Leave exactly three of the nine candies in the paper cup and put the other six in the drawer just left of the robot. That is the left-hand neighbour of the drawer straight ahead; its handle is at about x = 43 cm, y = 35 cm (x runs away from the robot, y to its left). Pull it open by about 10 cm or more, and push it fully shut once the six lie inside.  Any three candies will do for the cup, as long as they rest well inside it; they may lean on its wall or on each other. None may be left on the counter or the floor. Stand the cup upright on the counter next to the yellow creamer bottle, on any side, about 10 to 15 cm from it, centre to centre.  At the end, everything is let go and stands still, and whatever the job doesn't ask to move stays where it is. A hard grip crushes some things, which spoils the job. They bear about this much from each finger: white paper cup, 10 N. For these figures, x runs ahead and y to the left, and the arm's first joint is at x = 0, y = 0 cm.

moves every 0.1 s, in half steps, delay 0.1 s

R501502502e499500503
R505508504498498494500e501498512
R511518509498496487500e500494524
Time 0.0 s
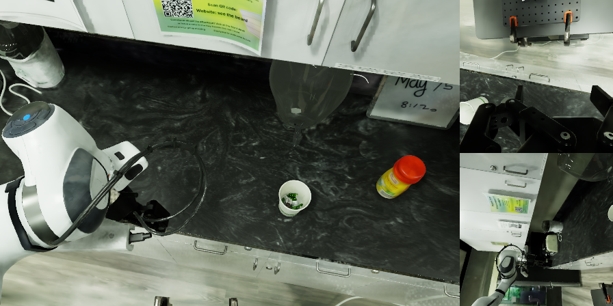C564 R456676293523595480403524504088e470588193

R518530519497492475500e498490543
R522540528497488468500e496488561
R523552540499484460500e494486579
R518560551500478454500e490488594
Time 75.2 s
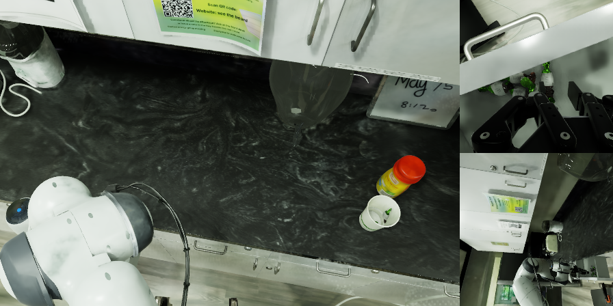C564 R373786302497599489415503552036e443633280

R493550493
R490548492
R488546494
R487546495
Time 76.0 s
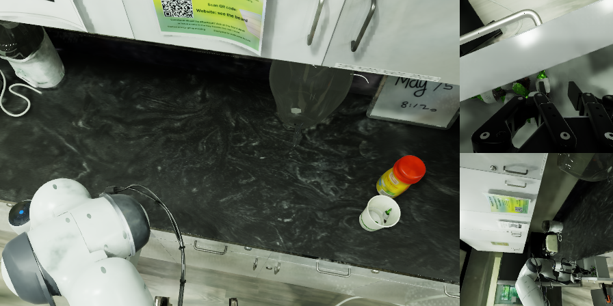C564 R371792303496599489415502552036e440638281

R499530491
R499530491
R499530488
R500528490
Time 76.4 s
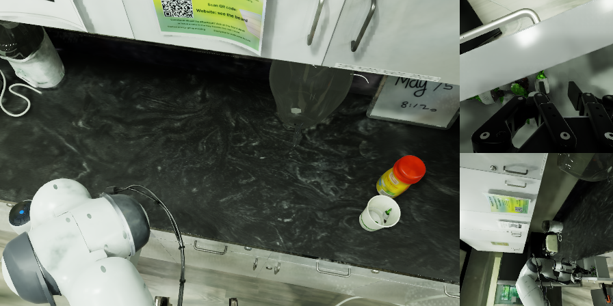C564 R370793303496599489415503552036e440639281

R500520493
R501520494
R503520493
R501518494
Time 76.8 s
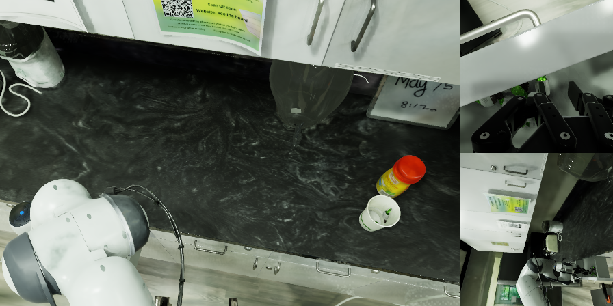C564 R370793303496599489415503552037e440640281

R503518493
R503518493
R503518493
R503518493
R503518493
R503518493
R498512494
R495506496
R487506502
R480508506
R482502505
R485496503
R497492492495502496500
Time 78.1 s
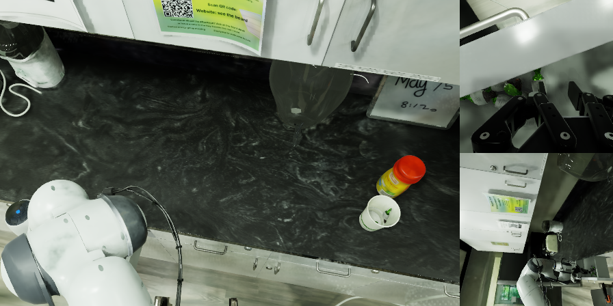C564 R368793305497599490415502552037e439641281

R507488485493502497500
R516488481493502497500
R520488479493502497500
R525490476493502497500
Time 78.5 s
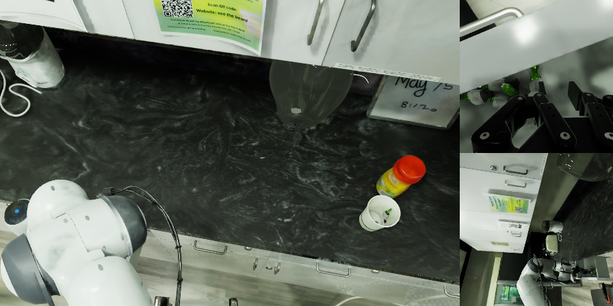C564 R367793305497599490415502552037e439641281

R525488476493500497500
R525488476493500497500
R523488477
R523488477
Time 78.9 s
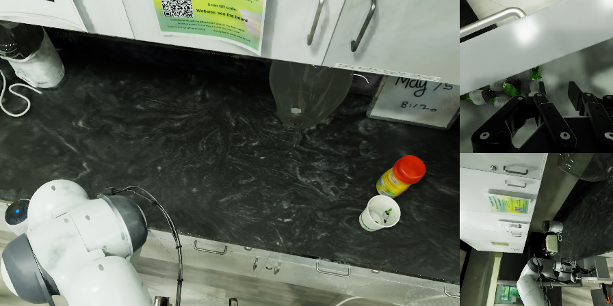C564 R368793305497599490415503552037e439641281

R521488478
R518488480
R511488488
R504490495
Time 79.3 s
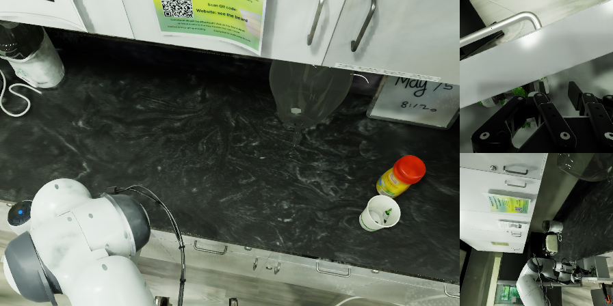C564 R371793302498599488415505553037e440640282

R498490501
R495492503
R495496503
R498500504
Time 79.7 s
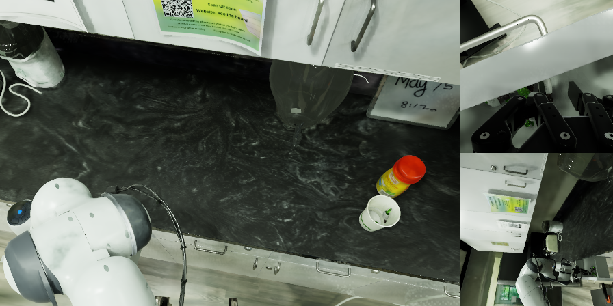C564 R371792301498599487415505553037e441639281

R499504503
R498504501
R498504501
R498504501
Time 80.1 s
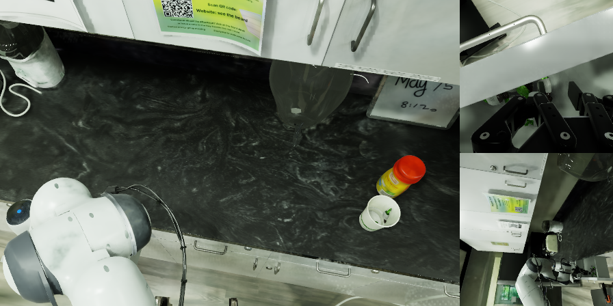C564 R371791301498599487415505552037e441638281

R499504503
R498504501
R498504501
R498504501
R499504503
R508504494
R518504487
R518504487
R513504491
R505502497
R500506500
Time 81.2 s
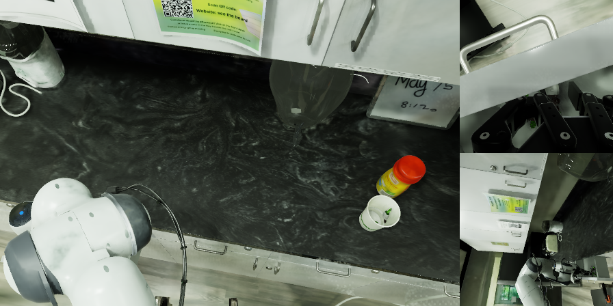C564 R373792300500599486415507552037e441638281

R498512501
R498516501
R496522501
R494520502503502505500
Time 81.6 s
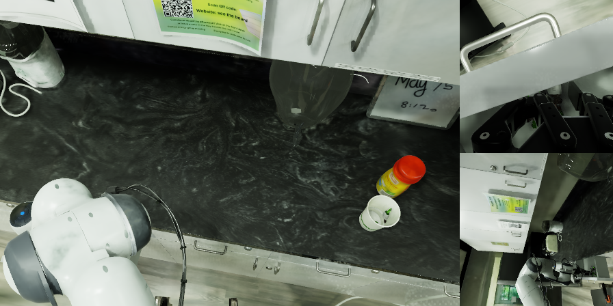C564 R374793300500599486415507552037e441639281

R491516504503502505500
R489514505503502505500
R484512509503502505500
R482512510503502505500
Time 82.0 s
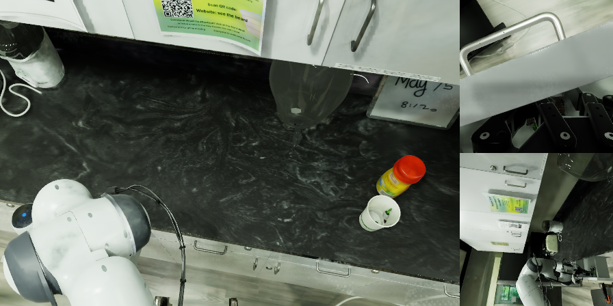C564 R374794299500599486415507552037e440639282

R479512512503502505500
R477512513
R481512511
R484510509
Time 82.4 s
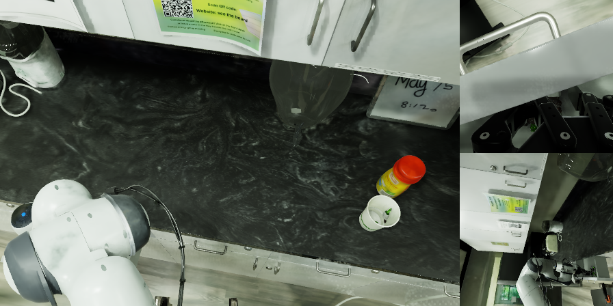C564 R373795300500599486415507552037e440640282

R488510508
R488508508
R488508508
R490508507
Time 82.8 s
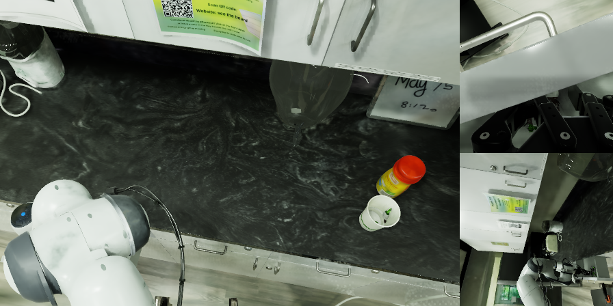C564 R372795300499599487415506552037e440640282

R492508503
R497504502
hold
hold
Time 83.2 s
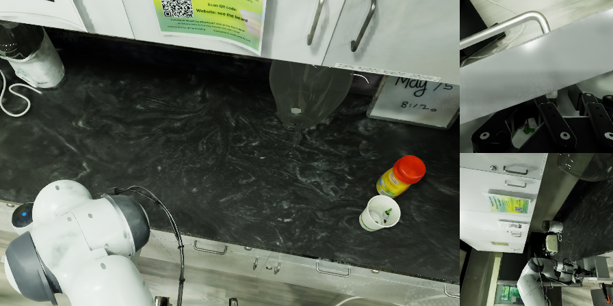C564 R371796301498599487415505552037e440641282

hold
hold
R500502500502500499464
R500502500502500499464
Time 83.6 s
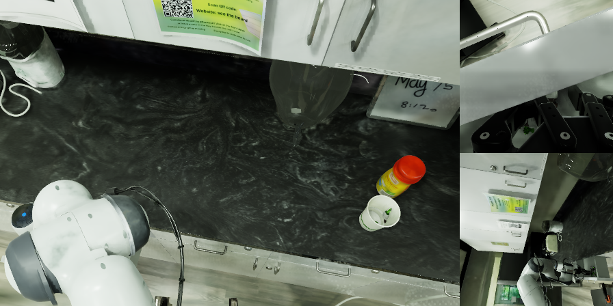C564 R371796301498599488415504553036e440641282

R502502499500500500466
R505502497499500498476
R507502495499500498482
R507502495499500498482
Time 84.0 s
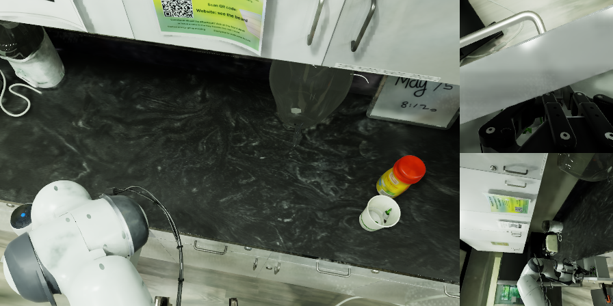C564 R370796302497599489415504553019e439641282

R507502495499500498482
R507502495
R507502495
R507502495
R507502495
R508484497
R507466500
R508434504
R508402509
R503362515
R501334516
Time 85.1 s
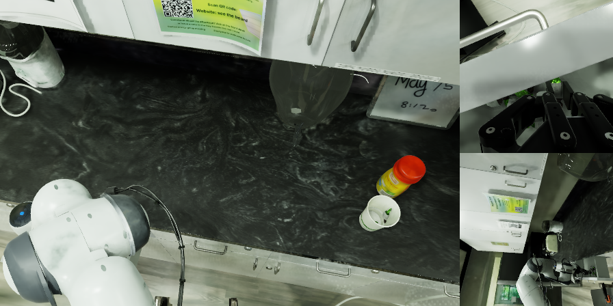C564 R372792302498599488415505553019e441638281

R504320512
R505358504
R509362499
R508360494498494501490
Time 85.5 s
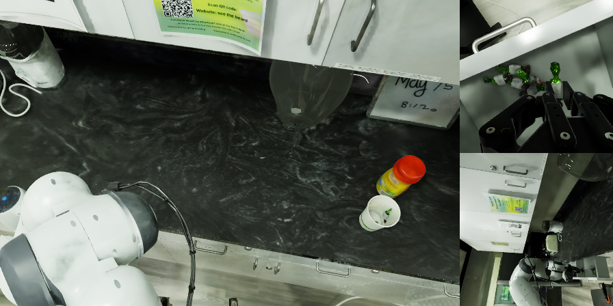C564 R371773305498599489416505555019e447626277

R505346494498494501490
R505330497498494501490
R508324497501494502490
R508364494501494502490
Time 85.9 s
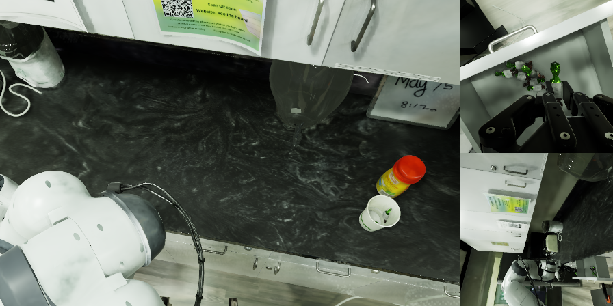C564 R370756306498599487417505555019e452616272

R512410492501494502490
R512450489500494500490
R508472490498494501490
R503476493498494501490
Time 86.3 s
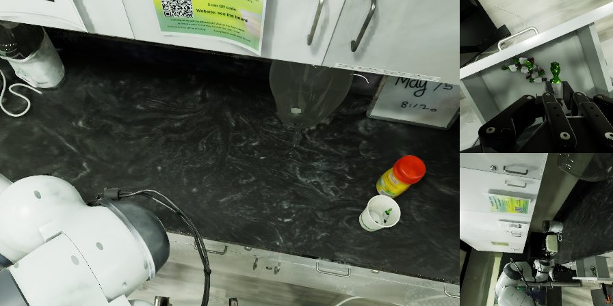C564 R372745305499599489416505555019e455608266

R499474496499494503490
R499474498
R502478499
R502486499
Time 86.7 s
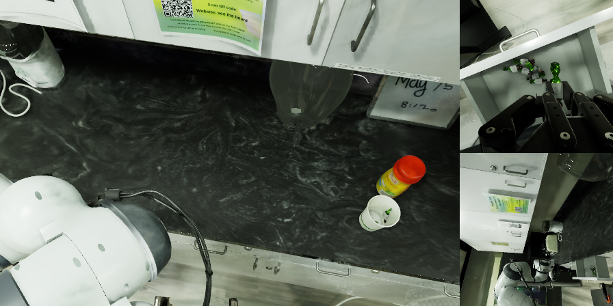C564 R371743305498599488415505553019e456608266

R502494499
hold
hold
hold
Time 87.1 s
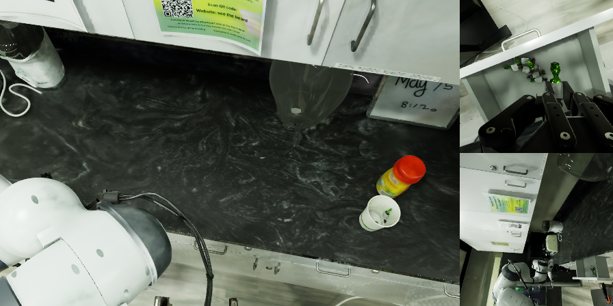C564 R372741305498599488415505552019e457606264

hold
R497502502
R497502502
R497502502
R497502502
R497502502
R497502502
R527496503
R557490504503498501490
R584482505504496499490
R574480502504496499490
R579474499507496500490
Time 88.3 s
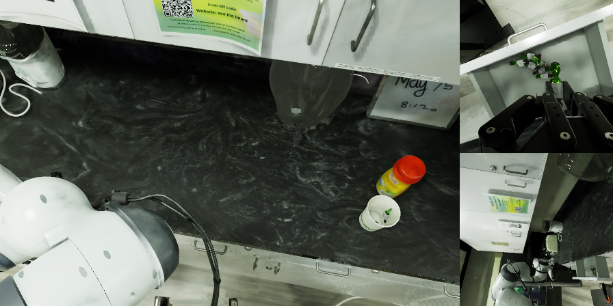C564 R379741306499599487415506552019e459605263

R580472496510494500490
R591470495510494500490
R574476495510494500490
R580474496512494499490
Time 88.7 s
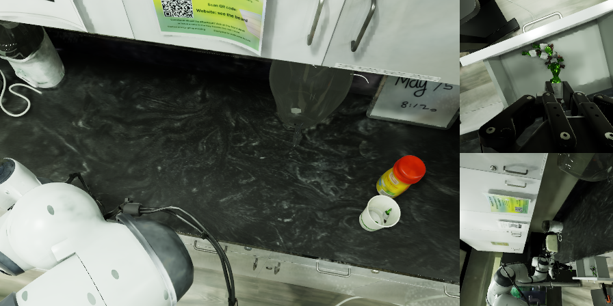C564 R390738307499599489414505551019e464600258

R583474496512494499490
R593472497512494499490
R577474498512496499490
R580474500512494499490
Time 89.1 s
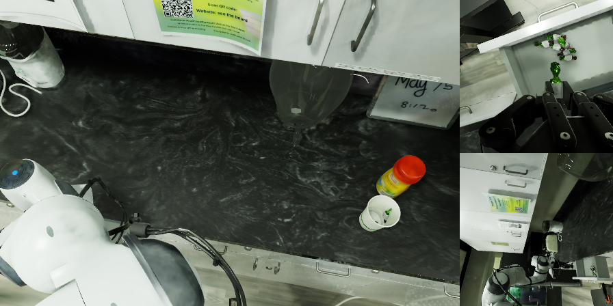C564 R401736307500600491413504549019e467595250

R583472501512494499490
R593470501513494498490
R577476502512494496490
R582474502514494495490
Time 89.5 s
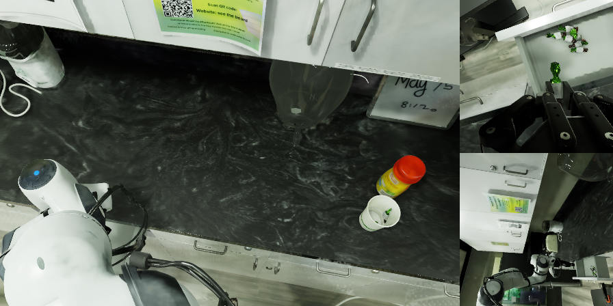C564 R413733307500600492412503548019e468591241

R584474502512494496490
R594472505513494498490
R578474507512494496490
R583474508514494495490
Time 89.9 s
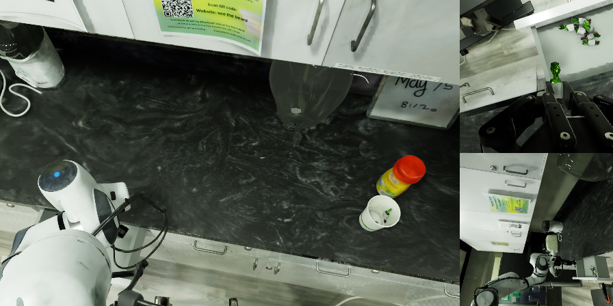C564 R424731307500600494411502546019e466588232

R588474507514494495490
R599472509514494495490
R582476509514494495490
R585476510514494495490
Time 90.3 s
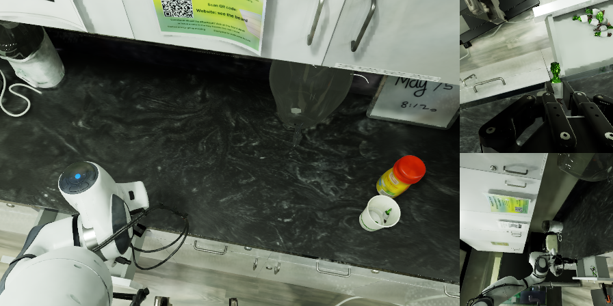C564 R435728307501600497410502544019e464587224

R588476507514494495490
R598474508512494496490
R581478507512494496490
R581478507512494496490
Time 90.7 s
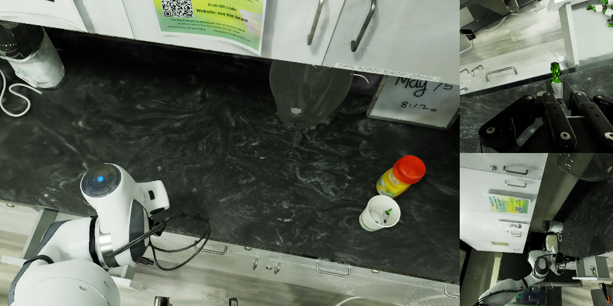C564 R447726308502600500409501542019e464586218

R583478508512494496490
R595476507512494496490
R578480507509496496490
R582480506509494496490
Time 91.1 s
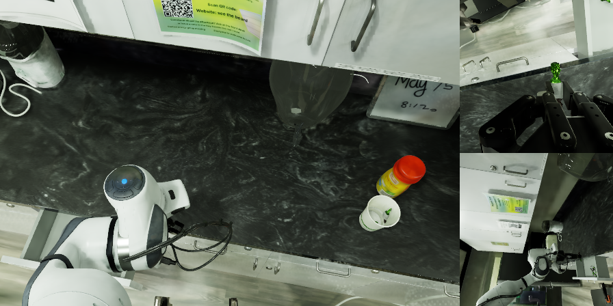C564 R458723309502600503409501541019e464586214

R585480507511494495490
R596480509512494496490
R579484506509494496490
R582484506509494496490
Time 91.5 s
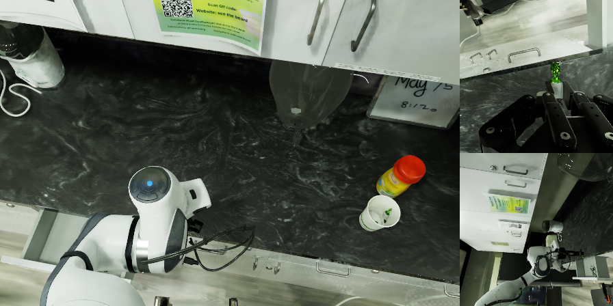C564 R470722309502600506408500539019e464586212

R585484507511494495490
R598482508511492495490
R581484505510494493490
R584486505510494493490
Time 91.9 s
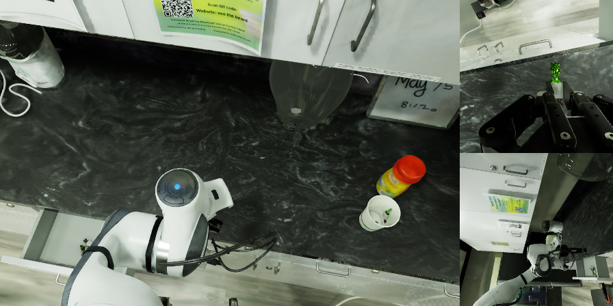C564 R481720310502600509407498538019e466586211

R587486506510492493490
R599484506510492493490
R583486503507492493490
R587488506507494493490
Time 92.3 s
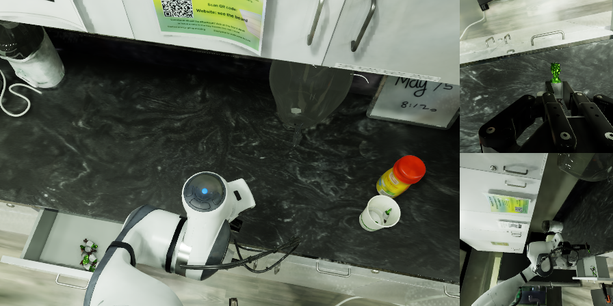C564 R493719310502599512407498536019e467586211

R587488510507492493490
R598488512508492494490
R581490512508492494490
R586492516507494495490
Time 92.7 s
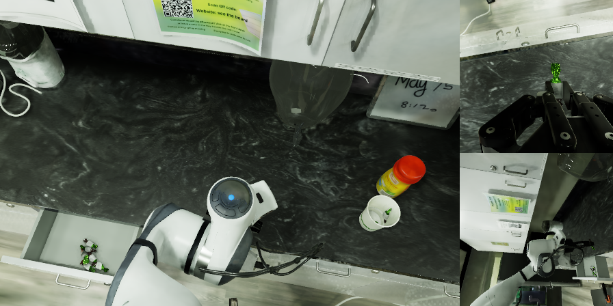C564 R504717310503599514406498534019e469586211

R590494518505492494490
R601496520505492494490
R586498518505494494490
R587500517505494494490
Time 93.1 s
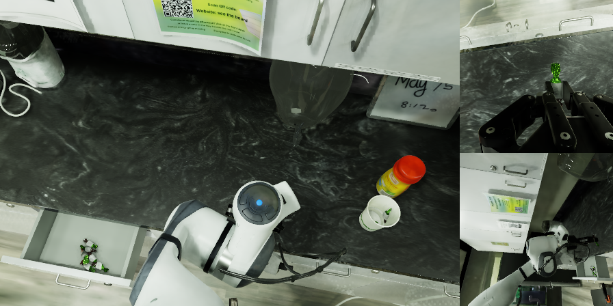C564 R516716310504598517405498532019e472585212

R593500518505492494490
R603500519505492494490
R587500517504494495490
R590502518505494497490
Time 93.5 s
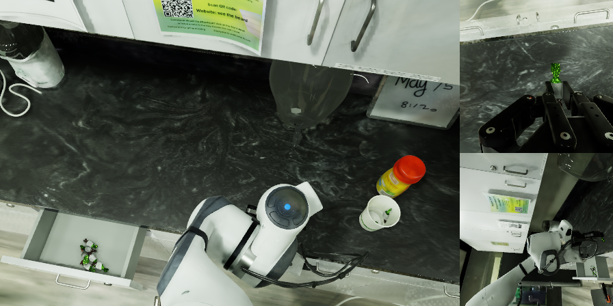C564 R527715310505598520405498530019e476585215

R592502521507494495490
R604502520507492495490
R586502518507494495490
R590504518505494497490
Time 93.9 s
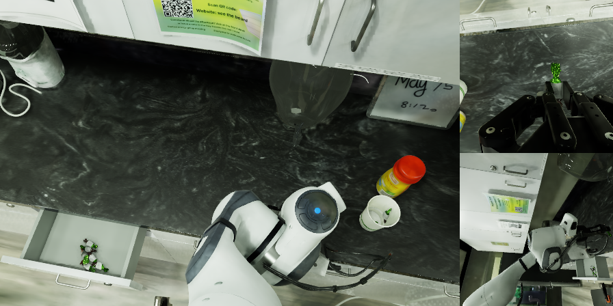C564 R539715311505597522404498528019e480586219

R594504520507494495490
R606504519507494495490
R589506516504496495490
R593508515504496495490
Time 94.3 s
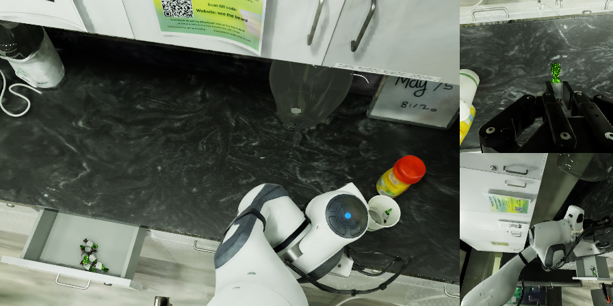C564 R550714312504597525403498526019e484587223

R596508516504494495490
R607506518507494495490
R591506515504494495490
R592506514502494496490
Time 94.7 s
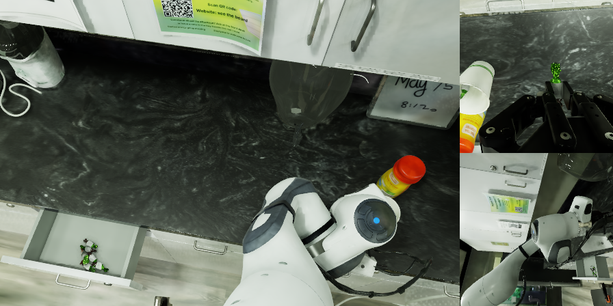C564 R562714313505596528403498524019e489588227

R595506514503494498490
R605506515503494498490
R587506510502494499490
R590508511502494499490
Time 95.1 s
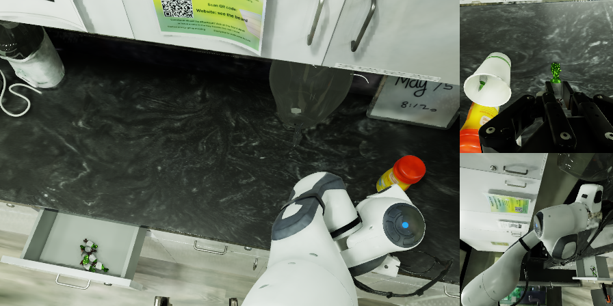C564 R574714314506595531403499523019e494590232

R594508513503494498490
R600506514503492498490
R587506513502494499490
R580508510502494499490
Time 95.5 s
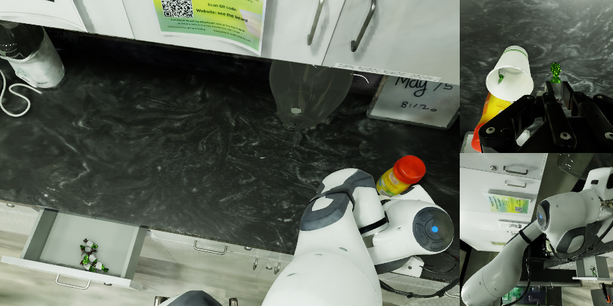C564 R585714314507594533402500521019e499593235

R570508513
R564508512502494499490
R557508512
R550508509
